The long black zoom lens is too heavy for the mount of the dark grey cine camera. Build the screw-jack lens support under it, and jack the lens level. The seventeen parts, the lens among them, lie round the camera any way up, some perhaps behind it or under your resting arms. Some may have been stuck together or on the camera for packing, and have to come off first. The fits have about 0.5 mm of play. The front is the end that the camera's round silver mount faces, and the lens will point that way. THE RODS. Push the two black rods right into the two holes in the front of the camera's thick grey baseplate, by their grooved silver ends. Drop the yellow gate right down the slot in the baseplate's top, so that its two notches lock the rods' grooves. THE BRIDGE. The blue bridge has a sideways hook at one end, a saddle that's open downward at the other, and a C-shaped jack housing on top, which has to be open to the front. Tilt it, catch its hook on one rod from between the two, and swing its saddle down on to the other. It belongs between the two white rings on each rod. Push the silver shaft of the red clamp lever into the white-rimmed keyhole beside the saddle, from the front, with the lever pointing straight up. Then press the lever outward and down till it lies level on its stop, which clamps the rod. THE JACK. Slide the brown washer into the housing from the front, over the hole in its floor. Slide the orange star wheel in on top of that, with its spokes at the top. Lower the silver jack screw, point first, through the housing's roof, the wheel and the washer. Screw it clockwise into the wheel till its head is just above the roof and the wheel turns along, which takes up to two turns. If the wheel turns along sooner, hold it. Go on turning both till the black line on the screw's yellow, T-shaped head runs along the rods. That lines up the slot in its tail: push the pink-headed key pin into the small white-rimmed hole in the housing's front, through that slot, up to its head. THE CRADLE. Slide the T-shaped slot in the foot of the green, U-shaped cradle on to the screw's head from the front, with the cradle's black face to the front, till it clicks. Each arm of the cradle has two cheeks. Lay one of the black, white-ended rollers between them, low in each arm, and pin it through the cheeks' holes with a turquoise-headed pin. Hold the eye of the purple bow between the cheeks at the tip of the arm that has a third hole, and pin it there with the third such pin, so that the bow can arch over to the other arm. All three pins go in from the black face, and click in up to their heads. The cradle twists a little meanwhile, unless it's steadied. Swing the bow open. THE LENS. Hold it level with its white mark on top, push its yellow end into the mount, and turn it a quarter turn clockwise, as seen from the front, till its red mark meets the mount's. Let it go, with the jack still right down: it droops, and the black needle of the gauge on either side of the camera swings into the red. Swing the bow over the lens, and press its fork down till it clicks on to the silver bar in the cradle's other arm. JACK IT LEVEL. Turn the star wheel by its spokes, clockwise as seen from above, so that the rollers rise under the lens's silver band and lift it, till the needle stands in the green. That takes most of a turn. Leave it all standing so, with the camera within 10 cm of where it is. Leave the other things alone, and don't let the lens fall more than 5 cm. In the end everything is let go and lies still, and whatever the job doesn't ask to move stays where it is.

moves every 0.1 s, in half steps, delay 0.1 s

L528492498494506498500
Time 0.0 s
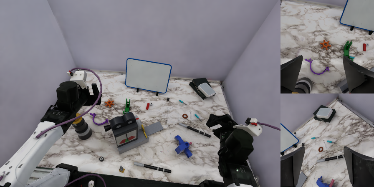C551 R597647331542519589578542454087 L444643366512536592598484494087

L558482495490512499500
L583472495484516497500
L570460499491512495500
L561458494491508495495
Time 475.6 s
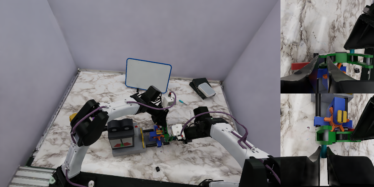C551 R546681323423563505485474595010 L542680343582555485513456411017

R502494507503500503490 L506496500499502502490
R505494506 L508492502503502503490
R505494504504502501490 L509486505507502504490
R505492504508502502490 L508480507515502505490
R506488506510502503490 L510472507522502503490
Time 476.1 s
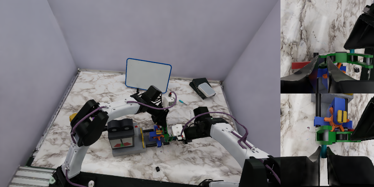C551 R546681322423563505484473595011 L542679342581557485514457411017

R506486508513502504490 L510464509529500503490
R505482512518502503490 L510456514535500503490
R504478514520502504490 L510454514537500501490
R505478516520502502490 L508454515537500501490
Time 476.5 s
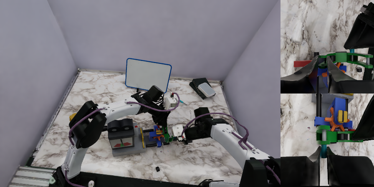C551 R546681322422562506484472595011 L542676342579561491514468406017

R504478520518502502490 L507454517535500501490
R502478520516502503490 L507454517535500501490
R501476523516502503490 L507452519536500499490
R502474521514502502490 L507450519538498499490
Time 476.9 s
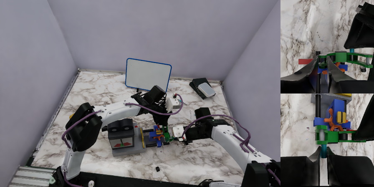C551 R546680323421562507484469594011 L542673342577564499514480403017

R502474521513502500490 L507452517536498499490
R502476520511502499490 L506454514532498498490
R500478519511504497490 L505460516526500496490
R498478518509504497490 L501468517521500494490
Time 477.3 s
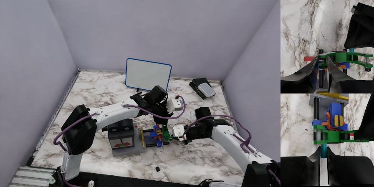C551 R545679323420559508485467593011 L541669342575566506515492401017

R495482517510504495490 L500474515516500495490
R495484517508504494490 L496478513514500494490
R495486517510506495490 L498478514513500493490
R497486518510506495490 L497480516513500493490
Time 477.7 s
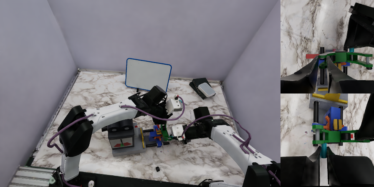C551 R543678323420559506484468593011 L539668341575566507515494401016

R502486521513508493490 L503480516511500491490
R504488520513506493490 L505484516511500493490
R504488520512506495490 L507484517508500494490
R504488520514504496490 L507486517508498494490
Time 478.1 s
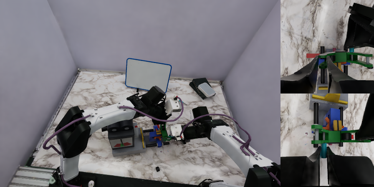C551 R542678323420560507485469594011 L539667341576565508514496401016

R504488520514504496490 L507486517506498494490
R504488520514504496490 L507486517506498494490
R505490518511504497490 L508488515506498495490
R503492516509502499490 L507490511506498495490
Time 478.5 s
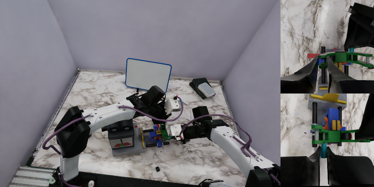C551 R543677324421561510485466593011 L539666342576564509514497401016

R503496509 L508494507
R502498507 L507496504
R501498504 L508498502
L508498502
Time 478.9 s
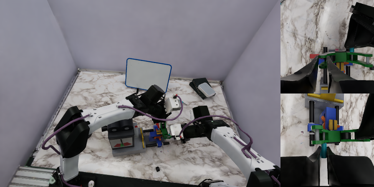C551 R543677325422561511485464592011 L539666343577563510515499401016

L506498502
L506498502
L506498502
L506498502
L505498504
L505498504
L503498503
L503498503
L504498501
L504500501
L504498501
L503498503
hold
L502500501
R499500497
R497500497
R497500497 L500498500
R495500496 L498498499
R495500496 L496498499
R492500498 L494498498
R490500497 L492500498
R489500496 L490498497
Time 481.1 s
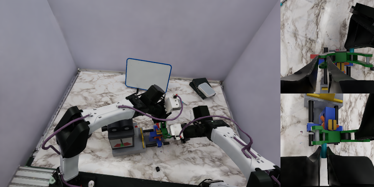C551 R543677325422561512485464592011 L539666343577563511515499401016

R487500496 L489498495
R485500495 L487500494
R485500495 L486500491
R485500495 L486498491
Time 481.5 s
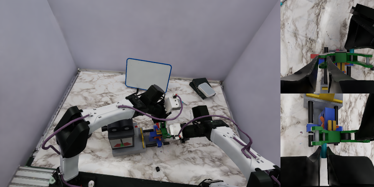C551 R542677325422562512486464592010 L539666343577563511515499401016

R487498494 L486498491
R487498494 L486496491
R487498494 L487496489
R487498494 L487496489
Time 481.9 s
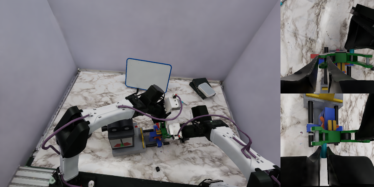C551 R542677325422562512486465593011 L538666343577563511515499401016

R489498495 L488496490
R491498495 L490498491
R491500495 L490500491
R494502494 L494504492
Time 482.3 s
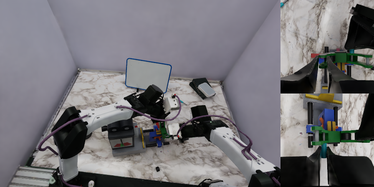C551 R541676325423562512486464592010 L538665343578562512515500401016

R495502494 L494504494
R495502494 L494504494
R495504494 L494504494
R495502496 L495504494
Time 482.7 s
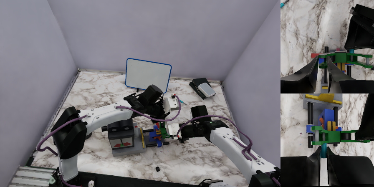C551 R541676325422562513486463592010 L537665343578562512515500401016

R495502496 L495504494
R495504494 L495504494
R497504497 L495504494
R497504495 L495504494
R497504495 L495504494
R497502497 L495504494
R497504497 L495504494
R497502497 L495504494
R497502497 L497504495
R497502497 L497504497
R497504497 L497504497
R497504497 L497502497
R503502497 L503502497
R509504497 L509502497
R508504496 L509502499
R514504496 L515502500
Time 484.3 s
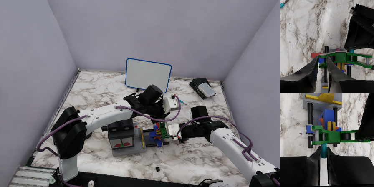C551 R541676325422561513486463592010 L537665343578562512515500401016

R518504497 L518502502
R516504497 L518502502
R514506496 L518504502
R515508498 L520506504
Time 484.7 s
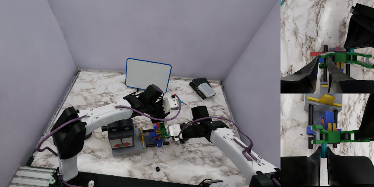C551 R541675325421560512484462591011 L537665342577563511515499401016

R515508498495504496490 L520506504
R513508498495504496490 L518506503
R511508499495504496490 L515506505
R508506500 L511504505
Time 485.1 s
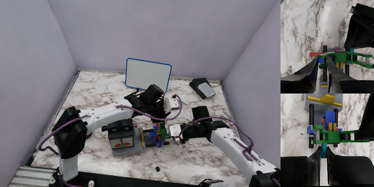C551 R541676324421560511485463592010 L538665342576564510515498401016

R506506502 L508502507
R506504502 L508502507
R506504502 L508502507
R506504502 L508502507
R506504502 L508500507
R504502501 L506500506
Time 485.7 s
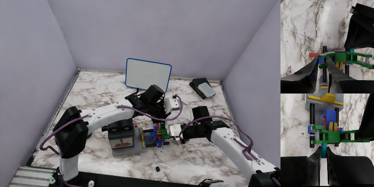C551 R542676324421560511485464592010 L538666342577564510515498401016

R503502503 L505498506
L503498505
L503496505
L501494504
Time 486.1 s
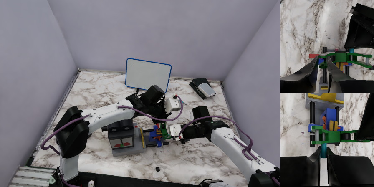C551 R542677324422561511486464592010 L539666342577563510515498401016

L501494504
L501494504
L501494504
L501496504
L501496504
L501496504
L501496504
L501496504
L501496504
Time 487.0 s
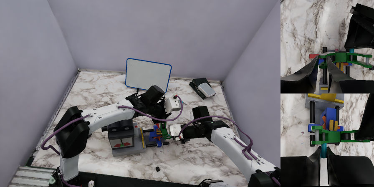C551 R542677324422561512486464592010 L539666342577563510515498401016

L499496502
L499496502
hold
hold
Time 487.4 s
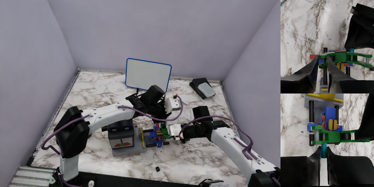C551 R543677325422561512486464592010 L539666343577563511515499401016

hold
R498498499 L498498499499502502490
R497498497499500504490
R497498497 L498498499497502503490
R495498496496502505490 L496498499496504505490
R493496496496502505490 L496498499496504505490
R493498496496504507490 L496498499494504505490
R495500494494504505490 L497502497494502505490
R497500495495504503490 L499502497495502503490
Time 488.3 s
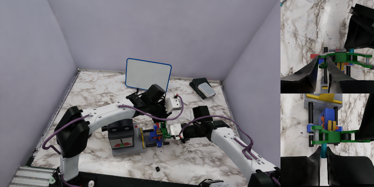C551 R542676325421560512487464592010 L539665343576564510514499401016

R497502495 L499504496
R497502495 L499504496
R497502495 L499502496
R497502495 L500502494
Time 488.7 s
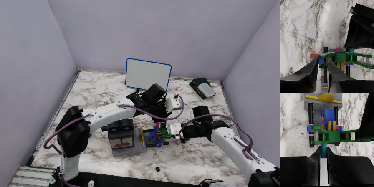C551 R542676325421560512489466593010 L539665343576565509513499401016

R499502497 L500502494
R499502497 L500502494
hold
R499502496
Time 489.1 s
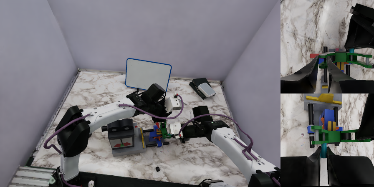C551 R542676325421560512489466593010 L539665343576565509513498401016

hold
hold
hold
hold
